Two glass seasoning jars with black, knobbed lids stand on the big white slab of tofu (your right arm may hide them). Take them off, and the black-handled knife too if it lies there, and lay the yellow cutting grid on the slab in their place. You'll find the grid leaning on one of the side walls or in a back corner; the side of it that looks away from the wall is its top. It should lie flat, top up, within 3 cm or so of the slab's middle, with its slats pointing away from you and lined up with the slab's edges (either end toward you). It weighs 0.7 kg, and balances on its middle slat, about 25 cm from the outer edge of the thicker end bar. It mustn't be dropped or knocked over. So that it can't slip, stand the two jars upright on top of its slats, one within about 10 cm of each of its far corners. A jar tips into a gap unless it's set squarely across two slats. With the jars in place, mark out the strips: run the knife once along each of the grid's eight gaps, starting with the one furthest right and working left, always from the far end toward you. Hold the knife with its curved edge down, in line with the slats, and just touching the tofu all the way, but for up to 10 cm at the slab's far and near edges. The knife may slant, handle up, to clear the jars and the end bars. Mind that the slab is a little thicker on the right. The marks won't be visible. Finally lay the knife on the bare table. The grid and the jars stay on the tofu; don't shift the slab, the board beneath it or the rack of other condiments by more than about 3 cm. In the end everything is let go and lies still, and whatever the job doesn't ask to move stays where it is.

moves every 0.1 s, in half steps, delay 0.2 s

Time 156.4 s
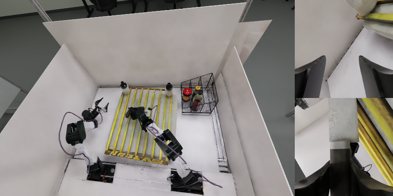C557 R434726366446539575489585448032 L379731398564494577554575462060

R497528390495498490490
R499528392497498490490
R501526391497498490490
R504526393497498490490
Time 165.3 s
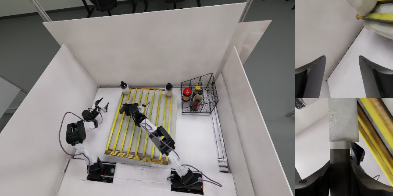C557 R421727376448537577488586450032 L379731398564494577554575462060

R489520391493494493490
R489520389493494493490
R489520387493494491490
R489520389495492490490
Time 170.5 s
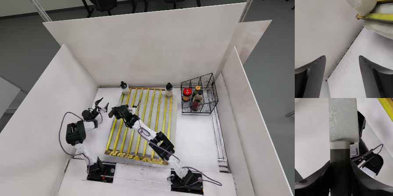C557 R407710367438545564496580440032 L379731398564494577554575462060

R511504549486494499490
R507504535488494499490
R504500520490494499490
R503502510492494501490
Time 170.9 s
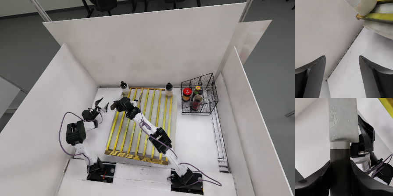C557 R409711379438548562495577437032 L379731398564494577554575462060

R500504504494494501490
R500506504496496500490
R501506508
R503502508
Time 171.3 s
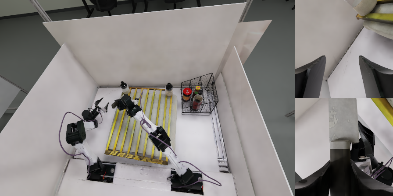C557 R410713382438549561496576435032 L379731398564494577554575462060

R503496510
R503492510
R501488508
R500484504
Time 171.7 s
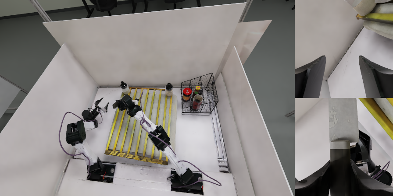C557 R410717383439551561496575434032 L379731398564494577554575462060

R498480500
R498476498
R498474498500496504490
R498476498
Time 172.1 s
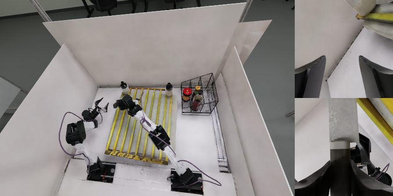C557 R411718384439551560496575433032 L379731398564494577554575462060

R498480498
R500492498
R502504498
R502510498
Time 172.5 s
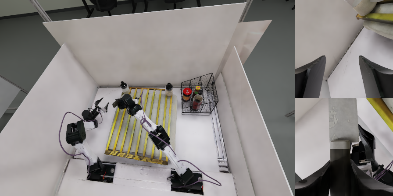C557 R410714384437548560495576435032 L379731398564494577554575462060

R502508500
R500504500
hold
hold
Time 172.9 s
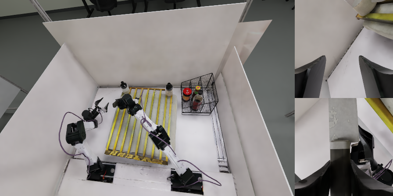C557 R410715384437550559496574433032 L379731398564494577554575462060

hold
R500496500
R500496500
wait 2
R504470504515506505490
R509442507527512509490
R507474507525512508490
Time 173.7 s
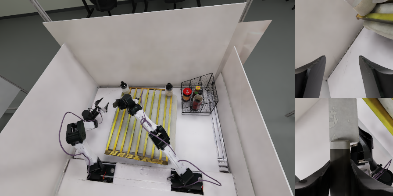C557 R410715384437550559496574433032 L379731398564494577554575462060

R507498505521510506490
R504490504519506506490
R502500500512504503490
R502516496506502499490
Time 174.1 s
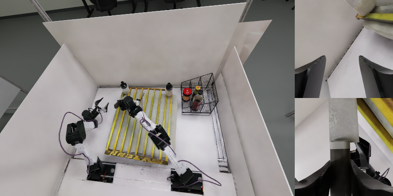C557 R411723386439548564494577436032 L379731398564494577554575462060

R493508475510504499490
R485498451514504499490
R481506426514504497490
R477512404509504493490
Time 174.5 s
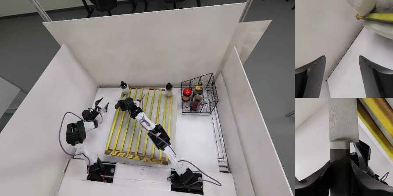C557 R411724385440543567491580441032 L379731398564494577554575462060

R476518396507502491490
R478520394505502491490
R482524393505504489490
R486526397503504490490
